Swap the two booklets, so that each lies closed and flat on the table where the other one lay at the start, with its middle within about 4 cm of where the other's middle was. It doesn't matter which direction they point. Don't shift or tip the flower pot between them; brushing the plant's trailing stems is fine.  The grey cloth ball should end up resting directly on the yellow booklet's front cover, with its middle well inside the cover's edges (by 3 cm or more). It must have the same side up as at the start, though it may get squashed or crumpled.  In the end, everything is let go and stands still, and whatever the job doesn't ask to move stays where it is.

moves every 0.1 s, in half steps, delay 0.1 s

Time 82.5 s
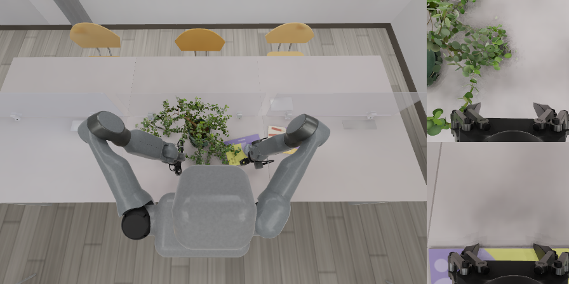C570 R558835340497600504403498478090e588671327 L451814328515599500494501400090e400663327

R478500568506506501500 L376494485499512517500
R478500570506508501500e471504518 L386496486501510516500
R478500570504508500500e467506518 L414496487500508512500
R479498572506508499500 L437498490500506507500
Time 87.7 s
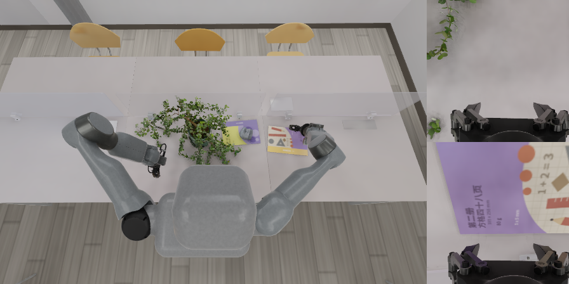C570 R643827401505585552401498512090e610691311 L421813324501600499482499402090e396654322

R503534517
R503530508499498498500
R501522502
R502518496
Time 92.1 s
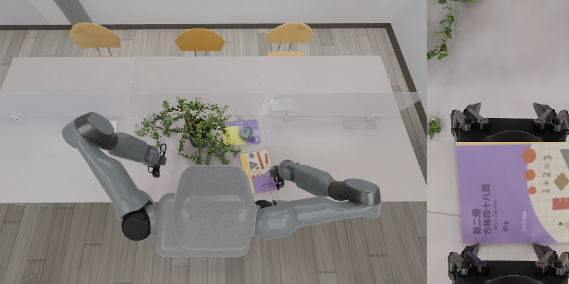C570 R601834313508600504486498599090e631686267 L421813324501600499482499402090e396654322

R457502480499508506500
R460502480499510506500
R460500480498512504500
R461500482499510503500
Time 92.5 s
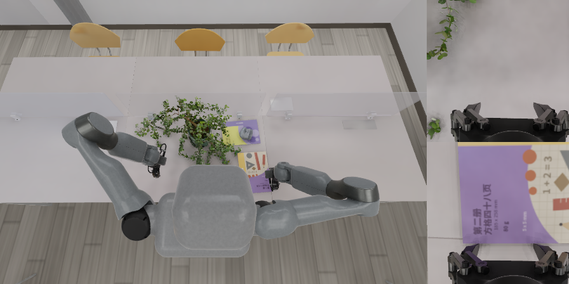C570 R593835309505600502495498600090e631686269 L421813324501600499482499402090e396654322

R474500488
R488502491
R495500496
hold
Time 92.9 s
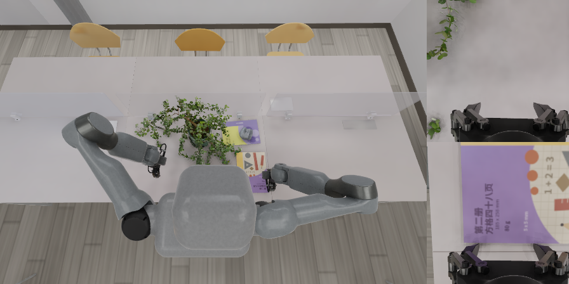C570 R589835308504600502498498600090e630687271 L421813324501600499482499402090e396654322

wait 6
R506498510
R510496520
R510498539
R506500551
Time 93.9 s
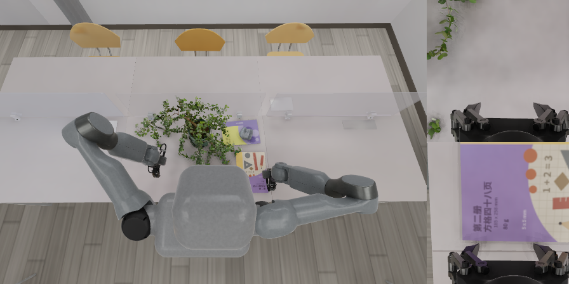C570 R589834309503600502498498600090e630686272 L421813324501600499482499402090e396654322

R506500555
R504500552
R504500552e480486559
R504502552e478486559
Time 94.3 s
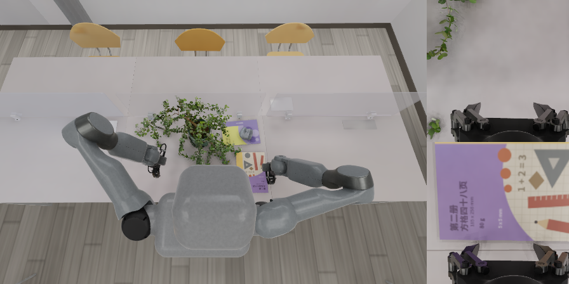C570 R589834319503600502499498600090e628685281 L421813324501600499482499402090e396654322

R500502545
R493502535501502497500
R477504516499502503500
R469502510500500507500
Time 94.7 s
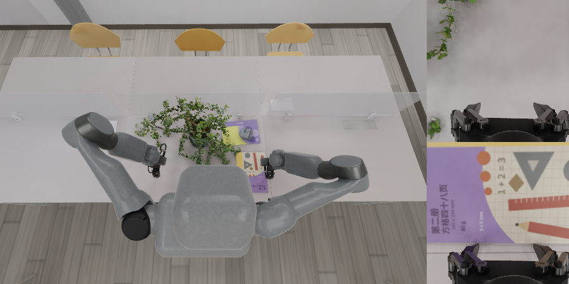C570 R587834326503600502500498600090e624683289 L421813324501600499482499402090e396654322

R460502504499498510500
R454502505500498512500e491496520
R450500503501498513500e489494521
R452500502500496512500
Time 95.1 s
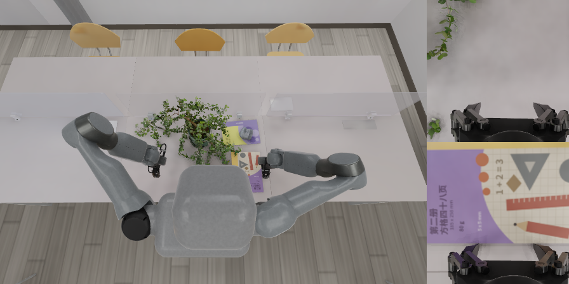C570 R579835327496600502499498600090e623684292 L421813324501600499482499402090e396654322

R450500503500496512500
R447500502500496512500
R448500499499498510500
R446500500499498510500
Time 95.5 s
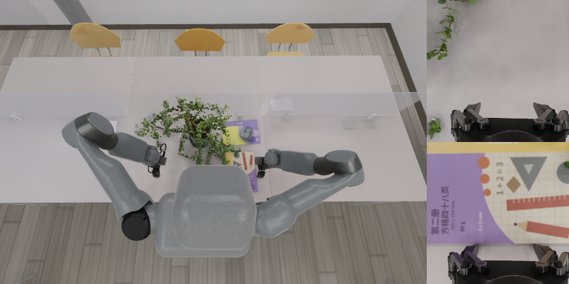C570 R569835327488599501498498600090e622684294 L421813324501600499482499402090e396654322

R446500500499496510500
R446500500501496509500
R445500499501498509500
R446500496498498508500e483504529
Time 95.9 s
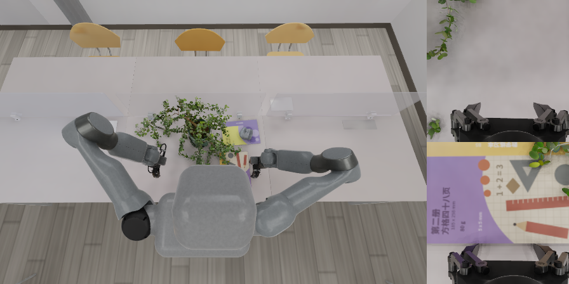C570 R559834327481598501497498600090e620685298 L421813324501600499482499402090e396654322

R446500496500498507500e480504532
R447500498501498506500
R446502493499500506500
R446502493499500506500
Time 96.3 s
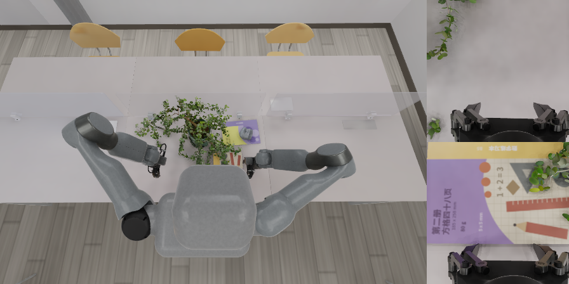C570 R549834326476597501497498600090e617686303 L421813324501600499482499402090e396654322

R445500494499500506500
R445500492499502506500
R445500494
R445502492499502503500e472510534
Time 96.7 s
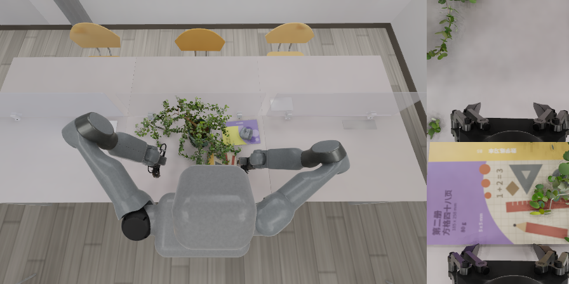C570 R539834326473596501499498600090e614689307 L421813324501600499482499402090e396654322

R444502493499504503500e468508536
R447502491
R447502491499502503500
R445502492
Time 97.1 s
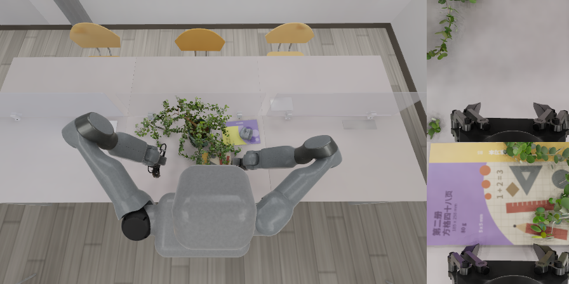C570 R528834325472596502502498600090e609691313 L421813324501600499482499402090e396654322

R445502492500502500500e460508539
R445502492500504500500e452506544
R447502491
R448502492500502500500
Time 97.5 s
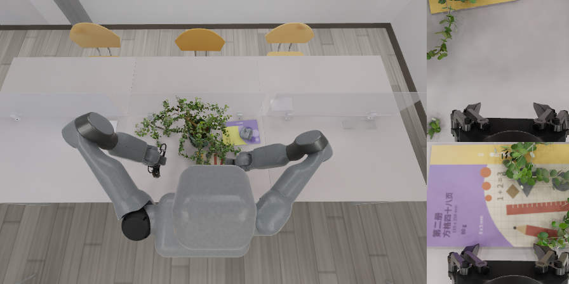C570 R518834325471596503505498600090e602693319 L421813324501600499482499402090e396654322

R445502494500504500500
R444502493e439502545
R443502495499502498500e427494550
R449502501
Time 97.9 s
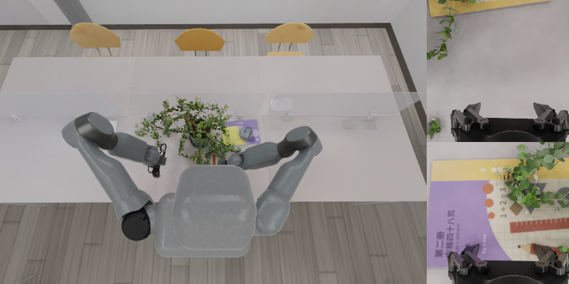C570 R508834323472596504509499600090e594696325 L421813324501600499482499402090e396654322

R447502502501502497500
R446502500e431498536
R443502500499504498500e418488539
R448502504
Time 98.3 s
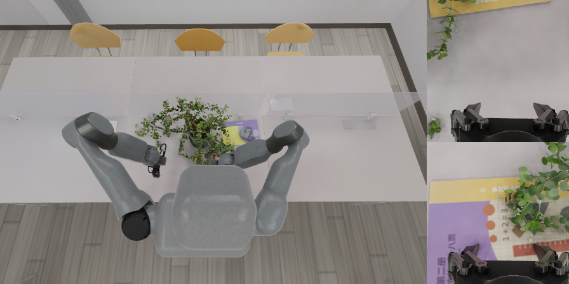C570 R498834323473596504512499599090e582696332 L421813324501600499482499402090e396654322

R445502506501502497500
R444502504501504497500e426498525
R444502502e423490524
R453502503502500496500
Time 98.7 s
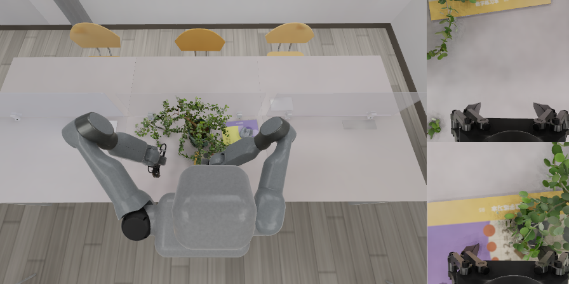C570 R488834324476597504515499599090e570696337 L421813324501600499482499402090e396654322

R480494503
R502488499
R513476499e501462502
R514468500e498452501
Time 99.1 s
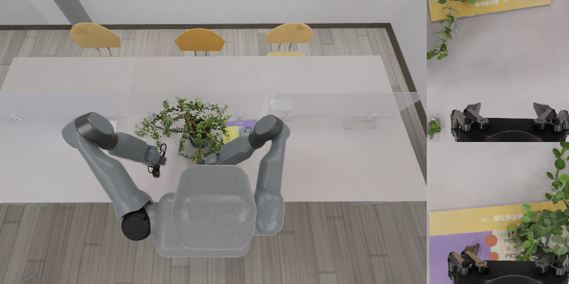C570 R485832323477597505516499599090e565693338 L421813324501600499482499402090e396654322

R509464504
R507464500
R506478501
R499492503e496484500
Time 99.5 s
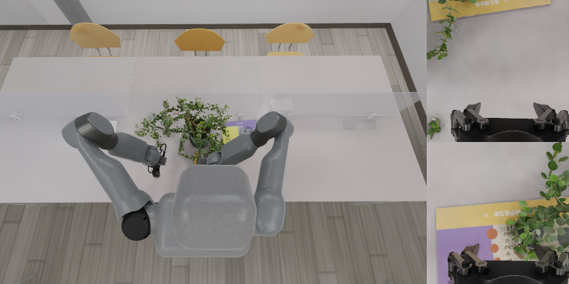C570 R487826323477597505515498599090e565686338 L421813324501600499482499402090e396654322

Re491490501
hold
hold
hold
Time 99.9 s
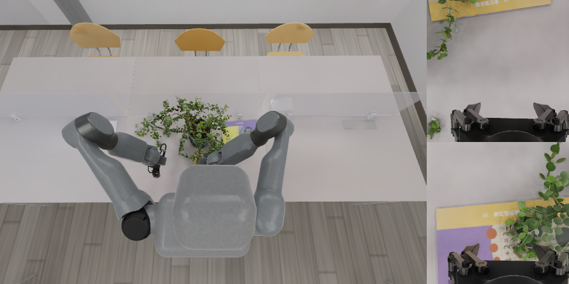C570 R487825323477597506515498599090e566684338 L421813324501600499482499402090e396655322

hold
R522488501500508500500 L525504499499498498500
R548478501499516503500 L549506495499498494500
R583464500499528503500 L587510493500498488500
R606454500501536502500e597446456 L610514488499498487500
R617450503502540503500e610438439 L629516484497498483500
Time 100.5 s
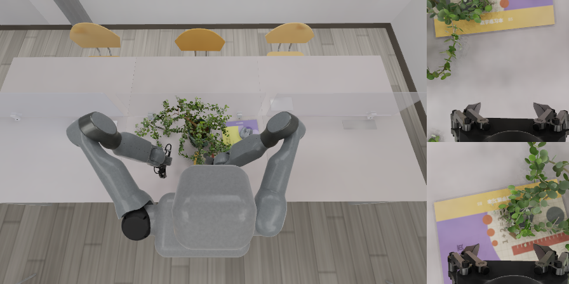C570 R498820323477597509529498596090e577680334 L433815323506600499485500401090e397659324

R626450509502540503500 L631516484498496482500
R626456521502544503500 L633516486498498482500
R625460531506548506500 L633518486498498482500
R622464542507548507500 L632518489498496482500
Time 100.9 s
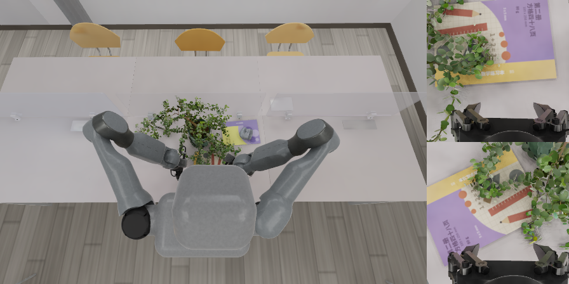C570 R522811326478596517555498584090e600670318 L460818320519598497488500401090e403669331

R622470544506548506500 L633516486497496483500e555556532
R622472552508548505500 L634516488498496482500e558558530
R620472553509548506500 L635516489498498482500
R614474554509546506500 L622516488498496485500
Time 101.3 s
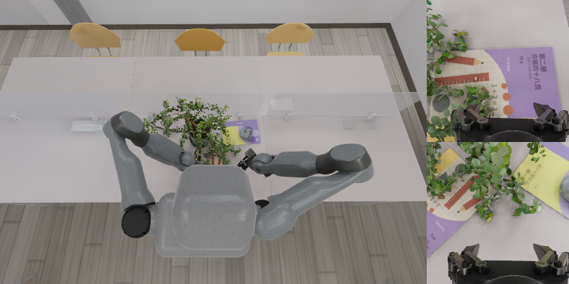C570 R547806333482595527579497562090e619667292 L487821317531595496491499400090e413681337

R605474552509544506500 L618514493499496484500
R579480543506532506500 L587512493500498488500e525556506
R556484533506522506500 L561508495500498493500e513544502
R530490519504512502500 L531504500
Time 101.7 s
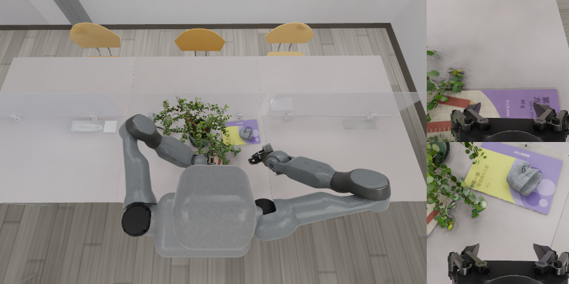C570 R565802341486593535592499540090e628669272 L508824315540592496493499400090e420692339

R512496509e497488502 L510502501
Re495488510
R503502498
hold
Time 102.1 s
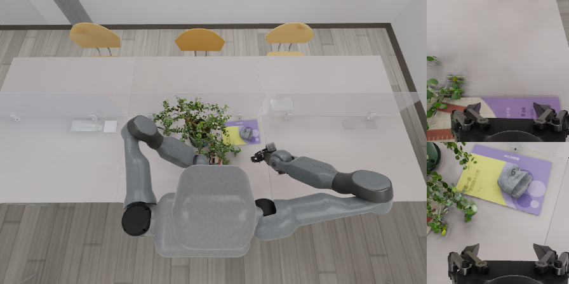C570 R568801343487592536593499537090e627668271 L510824315541591497493499400090e422695339

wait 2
L516514499
L533528496499500498500
L539534495
L538534497501498497500
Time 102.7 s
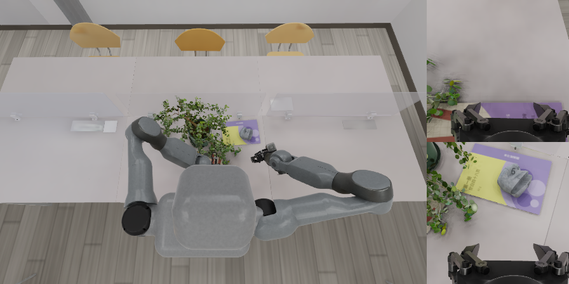C570 R568801343487592536593499536090e627668271 L514828314541591496493499400090e425699339

L531526500
L518520498
L507514503
L500512500
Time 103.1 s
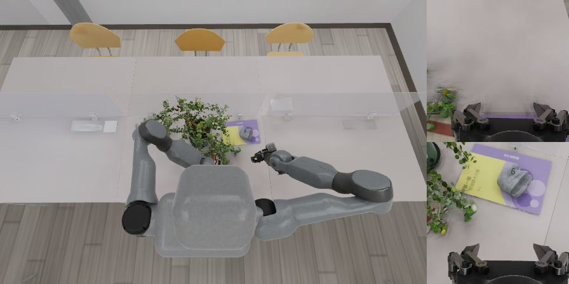C570 R568801343487592536593499536090e627668271 L519833314542591497494499400090e429704339

L485508502
L474504500
L461500501499500503500
L452500502500502507500
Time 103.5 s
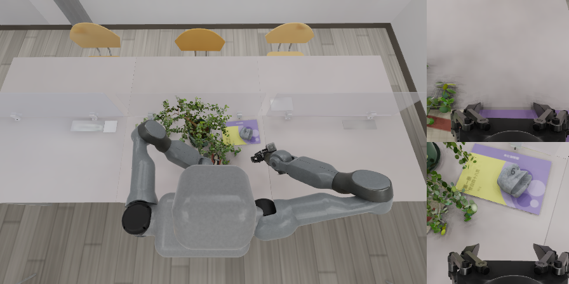C570 R568801343487592536593499536090e627667271 L516834314542591497494499400090e427704339

L440500502501502509500
L430500501501504509500
L425500500499504510500
L427500500501504509500
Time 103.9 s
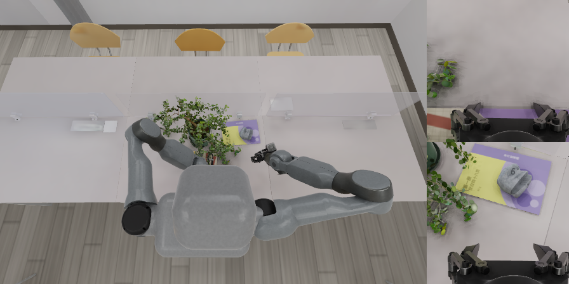C570 R568801343487592536593499536090e627667271 L504834314537593496492499400090e422700339

L427500500501506506500
L426500499499506506500
L426500501499506503500
L427500503501508502500
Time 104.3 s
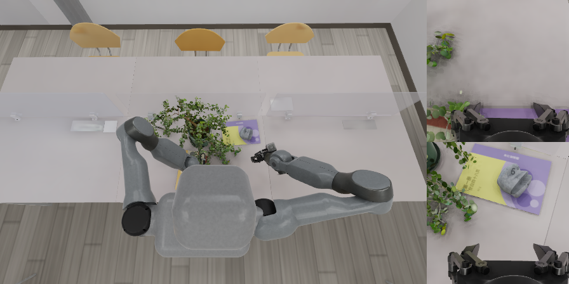C570 R568801343487592536593499536090e627667271 L490835315533594495488499401090e416694338

L425500500499508503500
L425500500499510503500e456478485
L426500501500510504500e458478486
L427500503500510504500
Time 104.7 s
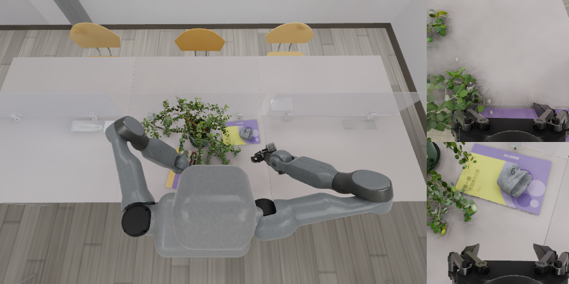C570 R568801343487592536593499536090e627667271 L475835315532595493480500402090e408689336

L427500503500512504500
L425500504500514504500
L426498506501514506500
L425498509501514506500
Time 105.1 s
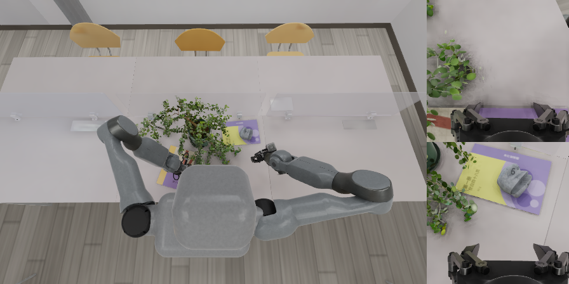C570 R568801343487592536593499536090e627667271 L461835315528596491471499404090e404684334

L426498510501516506500
L426500513503518508500
L427500515504518510500
L428500517505518508500
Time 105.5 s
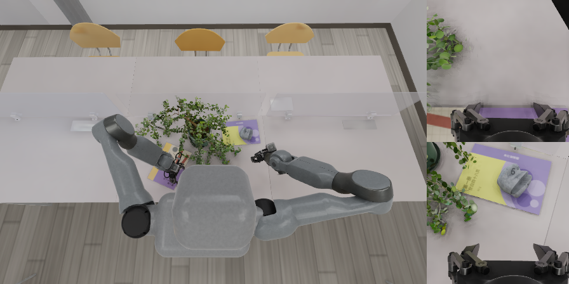C570 R568801343487592536593499536090e627667271 L447834317522597489458499409090e403679333

L429500518504518507500e491482494
L430498520503518508500
L429498523504518507500
L431500526503518505500
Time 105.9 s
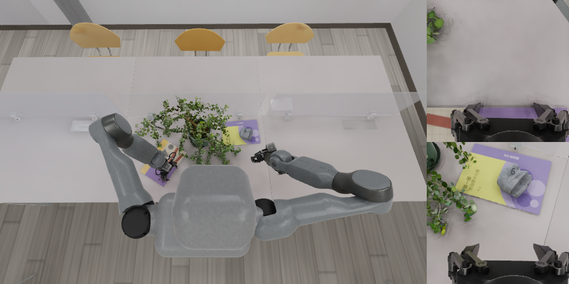C570 R568801343487592536593499536090e627667271 L433834320516598489446499416090e402675332

L431500529503518505500
L428498533506518506500
L432498535506518506500
L435500536503518505500
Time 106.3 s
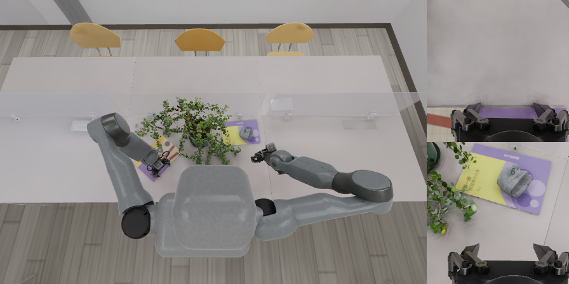C570 R568801343487592536593499536090e627667271 L419835325511599489434499425090e402673332

L435500540506520506500
L435498543506520506500
L433498544507518507500
L437498546509518506500
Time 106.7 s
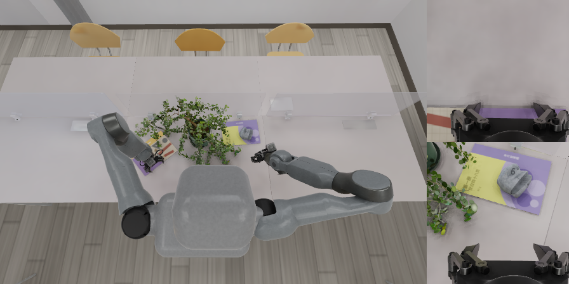C570 R568801343487592536593499536090e627667271 L407835333506599491424499435090e403672332

L441498549509520506500
L440500551510520508500
L441500553512520509500e493504497
L441500553512520509500e491506496
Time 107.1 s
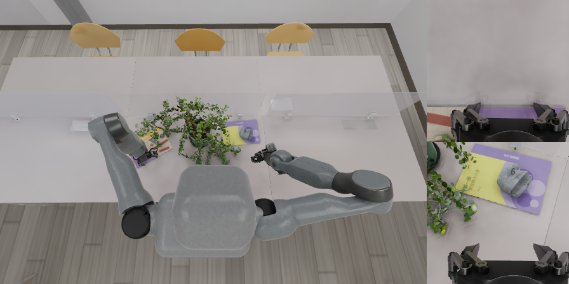C570 R568801343487592536593499536090e627667271 L395835343501600498415499447090e403672332

L444500554514518508500
L448500556514518508500
L459500544510514505500
L467498537509510504500
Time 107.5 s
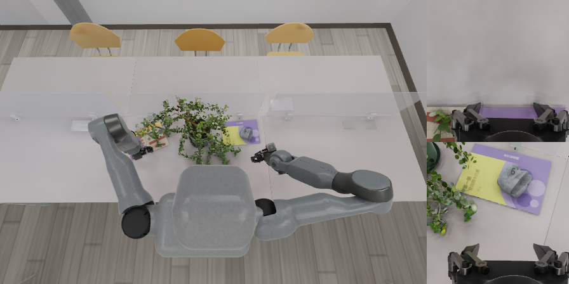C570 R568801343487592536593499536090e627667271 L386835354496600507408500460090e402674332

L484490512505506504500
L495484489
L505466485507500503500
L503454489516500507500
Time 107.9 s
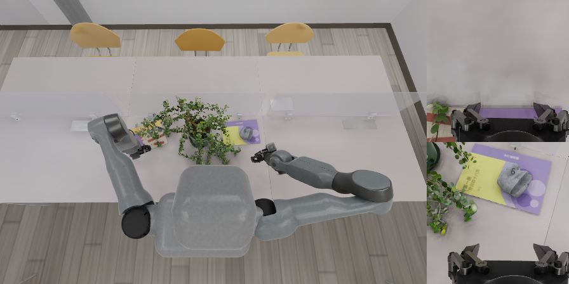C570 R568801343487592536593499536090e627667271 L383832356494599512407499463090e402672331

L503440486521500508500
L503432482522498510500
L504442483519498507500
L507456484513500506500
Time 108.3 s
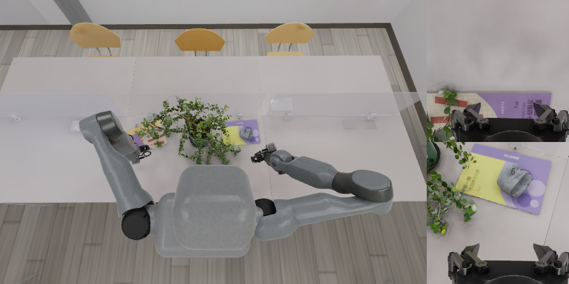C570 R568801343487592536593499536090e627667271 L383820356488595529407499463090e402662328

L503476489507500503500
L502492492
hold
hold
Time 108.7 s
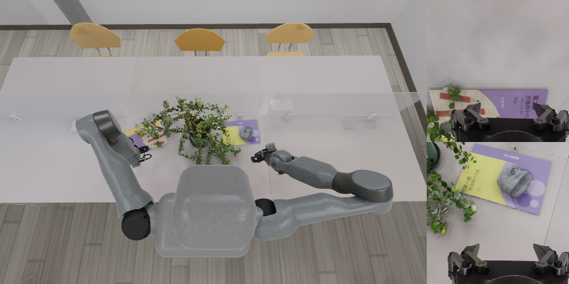C570 R568801343487592536593499536090e627667271 L384816354486593533407499463090e402658326

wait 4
L493480481493500497500
L488460462487500494500
L479434440478498490500
L476416420469500488500
L472406421470500490500
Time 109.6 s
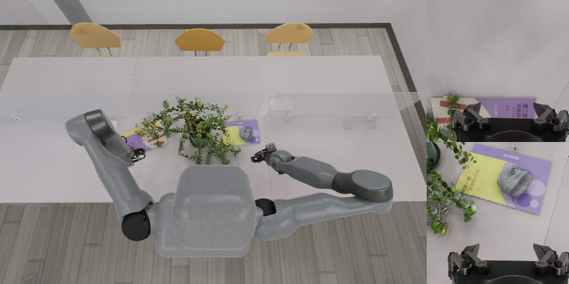C570 R568801343487592536593499536090e627667271 L381806344492598519407500463090e402647321

L473410423473498491500
L477430441480498494500
L482448459485500495500
L492474479492500498500
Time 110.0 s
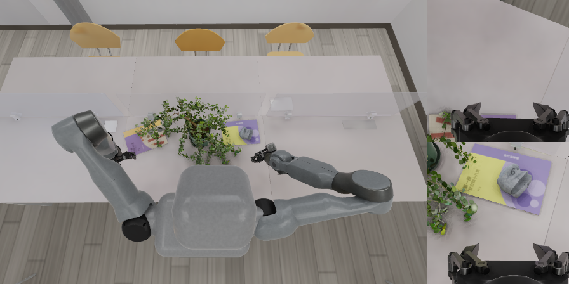C570 R568801343487592536593499536090e627667271 L377790329499600501407499463090e406633312

L493492497
hold
hold
hold
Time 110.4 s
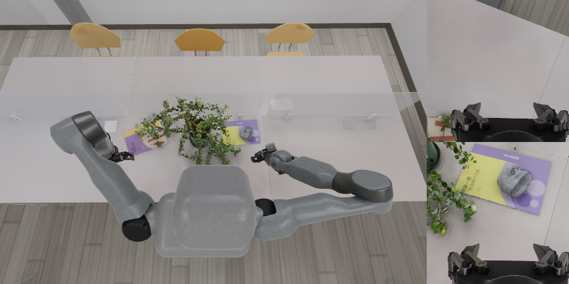C570 R568801343487592536593499536090e627667271 L376788328499600499407499463090e407631310

hold
hold
hold
hold
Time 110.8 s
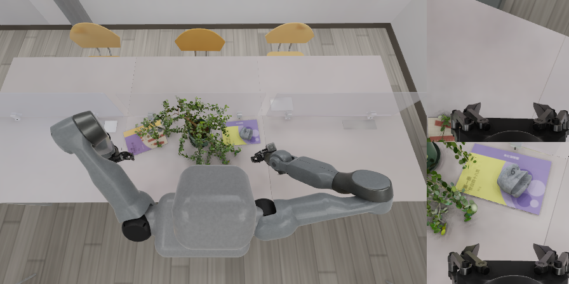C570 R568801343487592536593499536090e627667271 L376788328499600499407499463090e407631311

hold
hold
hold
hold
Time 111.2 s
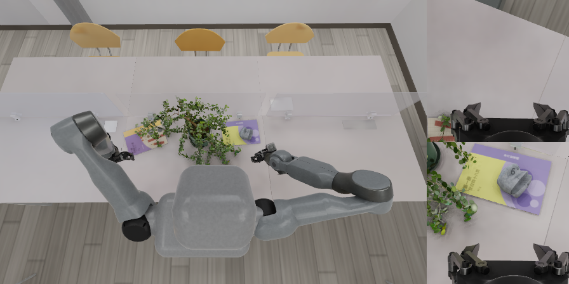C570 R568801343487592536593499536090e627667271 L376788328499600499407499463090e407631311

hold
hold
hold
hold
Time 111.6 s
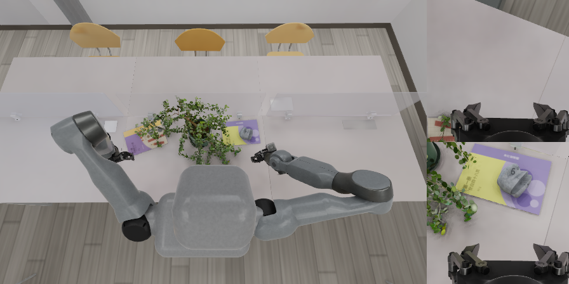C570 R568801343487592536593499536090e627667271 L376788328499600499407499463090e407631311

done
